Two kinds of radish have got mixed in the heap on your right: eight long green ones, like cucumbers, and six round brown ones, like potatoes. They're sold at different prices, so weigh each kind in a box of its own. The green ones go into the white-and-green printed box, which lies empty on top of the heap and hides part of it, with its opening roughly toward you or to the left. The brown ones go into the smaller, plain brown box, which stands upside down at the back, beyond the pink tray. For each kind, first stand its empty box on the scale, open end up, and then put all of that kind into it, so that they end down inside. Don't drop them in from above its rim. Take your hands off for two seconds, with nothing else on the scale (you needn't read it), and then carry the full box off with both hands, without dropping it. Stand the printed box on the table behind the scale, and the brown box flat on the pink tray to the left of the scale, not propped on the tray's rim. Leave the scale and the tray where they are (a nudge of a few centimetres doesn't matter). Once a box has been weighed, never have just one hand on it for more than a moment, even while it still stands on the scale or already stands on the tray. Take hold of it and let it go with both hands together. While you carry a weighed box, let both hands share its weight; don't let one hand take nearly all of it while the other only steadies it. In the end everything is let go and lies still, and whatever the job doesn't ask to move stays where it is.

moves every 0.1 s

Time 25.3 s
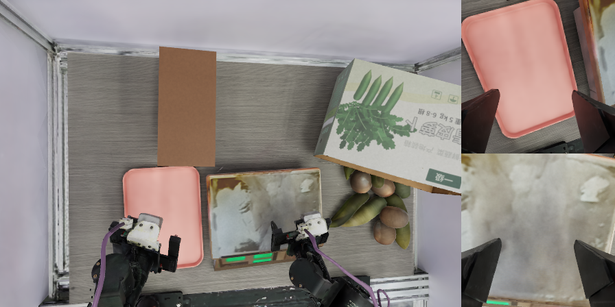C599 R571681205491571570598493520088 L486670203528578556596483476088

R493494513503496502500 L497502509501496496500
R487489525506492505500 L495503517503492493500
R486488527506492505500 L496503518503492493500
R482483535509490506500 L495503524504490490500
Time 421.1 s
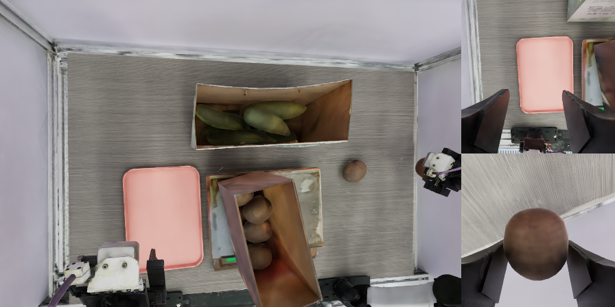C599 R680683238483595525534482592065 L480621209499575566600501500065

R500508499
R500508499
R500507499
R500507499
R500507499
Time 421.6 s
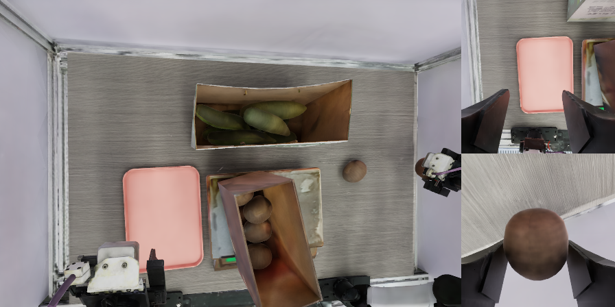C599 R680683238482595525533482593065 L480621209499575566600501500065

R501506500
R501505501
R501503501
R501502501
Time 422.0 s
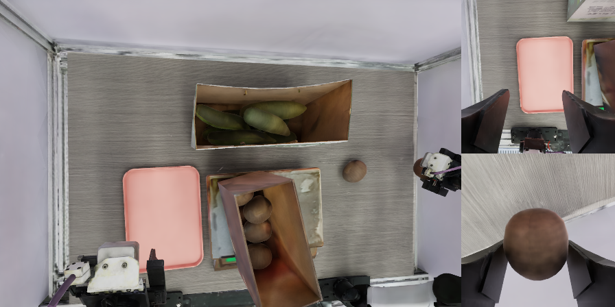C599 R680685238482595523534484593065 L480621209499575566600501500065

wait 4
R487491497500500502490
R474482494500499504490
R453469490500497507490
R436456485501496510490
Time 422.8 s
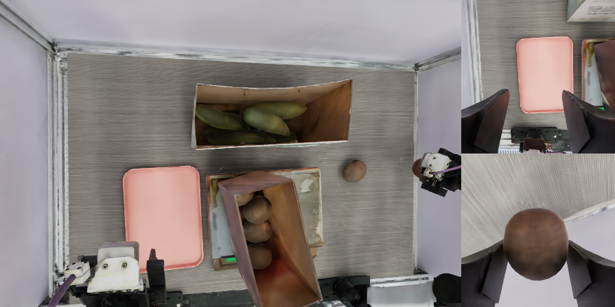C599 R677684237480595522533485593065 L480621209499575566600501500065

R441456488502497509490
R435449486504497509490
R435449483503497509490
R430448481503497510490
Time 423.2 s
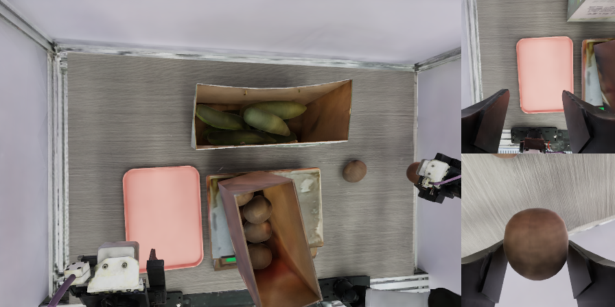C599 R662672235474594523529484594065 L480621209499575566600501500065

R441459484502497509490
R440456483503497510490
R440453481504498510490
R432447480505497510490
